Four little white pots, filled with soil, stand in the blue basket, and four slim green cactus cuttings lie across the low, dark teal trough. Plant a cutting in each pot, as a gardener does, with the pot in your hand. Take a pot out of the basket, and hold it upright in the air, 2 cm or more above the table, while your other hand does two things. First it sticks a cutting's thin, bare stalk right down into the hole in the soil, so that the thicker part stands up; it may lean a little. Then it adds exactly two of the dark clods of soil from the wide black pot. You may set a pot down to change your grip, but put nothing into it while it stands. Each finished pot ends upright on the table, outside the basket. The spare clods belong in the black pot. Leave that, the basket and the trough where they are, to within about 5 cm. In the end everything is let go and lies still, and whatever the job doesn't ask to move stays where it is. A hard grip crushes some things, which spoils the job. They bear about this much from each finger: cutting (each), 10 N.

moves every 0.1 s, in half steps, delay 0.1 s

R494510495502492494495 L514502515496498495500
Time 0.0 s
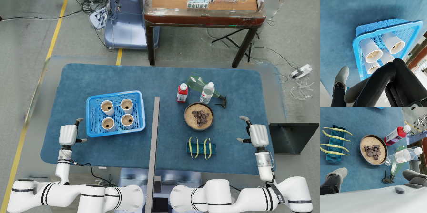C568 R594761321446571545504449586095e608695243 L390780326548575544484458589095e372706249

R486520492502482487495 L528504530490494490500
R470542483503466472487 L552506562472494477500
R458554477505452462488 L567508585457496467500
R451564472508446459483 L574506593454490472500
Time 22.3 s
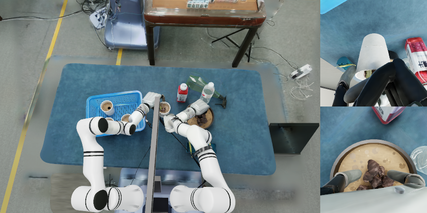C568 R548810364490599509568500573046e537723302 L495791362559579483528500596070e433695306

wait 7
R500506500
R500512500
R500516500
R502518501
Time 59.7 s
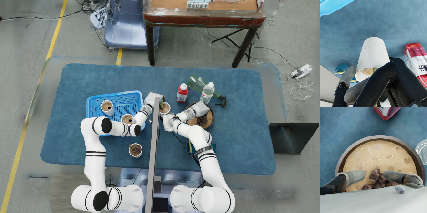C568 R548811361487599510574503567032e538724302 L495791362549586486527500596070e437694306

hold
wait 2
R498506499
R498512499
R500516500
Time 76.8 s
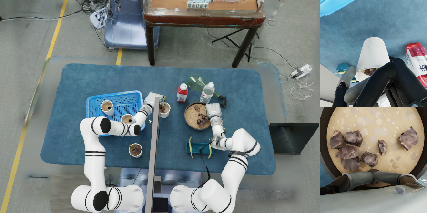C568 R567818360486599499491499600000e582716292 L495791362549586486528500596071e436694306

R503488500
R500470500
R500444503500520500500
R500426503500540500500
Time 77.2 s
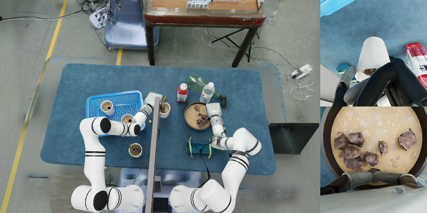C568 R567816360486599499491500600000e583714292 L495791362549586486528500596071e436694306

R499430502502552501500
R503442500502556501500
R502462497500544500500
R498476499500528500500
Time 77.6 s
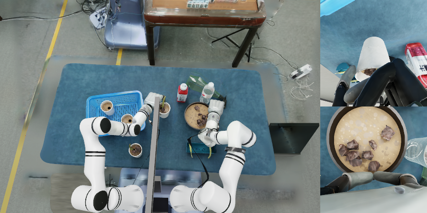C568 R568803360487599504524500597000e575705298 L495791362549586486528500596071e436694306

R500490500499514502500
R502496501
hold
hold
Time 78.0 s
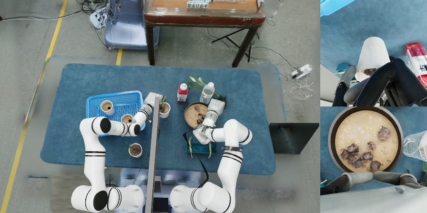C568 R567800359487599504536500593000e571703300 L495791362549586486528500596071e436694306

R503498502
R503498502
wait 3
R502510501500488500514
R502522501500476500511
R507542497500456500531
R505556496498442499527
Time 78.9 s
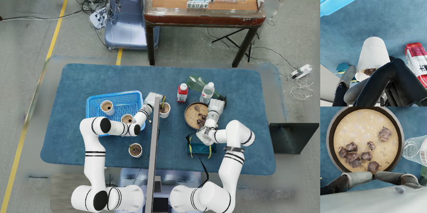C568 R567802361486599504524499597010e575704298 L495791362549586486528500596071e436694306

R511546491497454498525
R507530493498468499514
R503514500501484498508
R504508498
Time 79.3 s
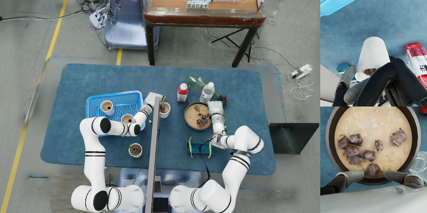C568 R569810360485599500496500600036e583708293 L495791362549586486528500596071e436694306

R497502498
hold
hold
R498508499
R498514499
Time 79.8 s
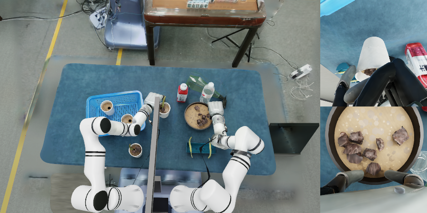C568 R569810360486599500495500600037e583709293 L495791362549586486528500596071e436694306

R500516497
R502510497
R501510498
R503514500
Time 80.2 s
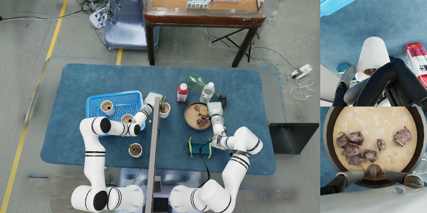C568 R568813360486599500495500600037e583711293 L495791362549586486528500596071e436694306

R502516497
R502512497
R500512497
R500514497
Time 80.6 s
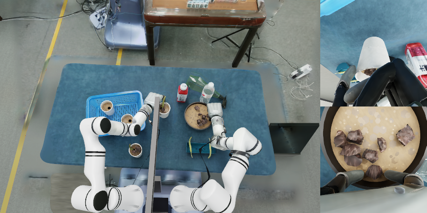C568 R568815360486599500495500600037e582713293 L495791362549586486528500596071e436694306

R501516498
R503510500
R501506498
hold
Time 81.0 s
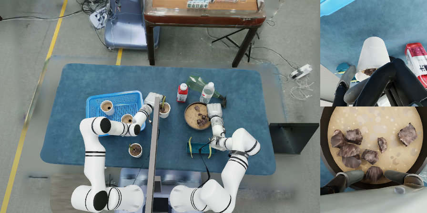C568 R568817360486599500495500600037e582715293 L495791362549586486528500596071e436694306

hold
hold
hold
R501504498499500502482
R500506500499500502482
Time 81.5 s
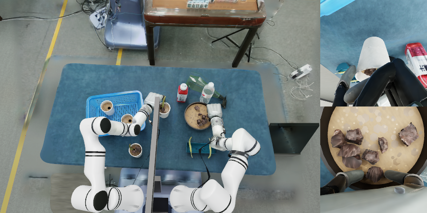C568 R568817359486599500495500600036e582716292 L495791362549586486528500596071e436694306

R500508500498500499478
R500510500500500500488
R500508500500500500487
R498508499500500500487
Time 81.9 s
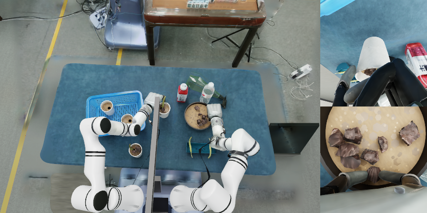C568 R569818360486599500495500600018e582717292 L495791362549586486528500596071e436694306

R498508496497500500487
R499508494
R499490494
R499474494
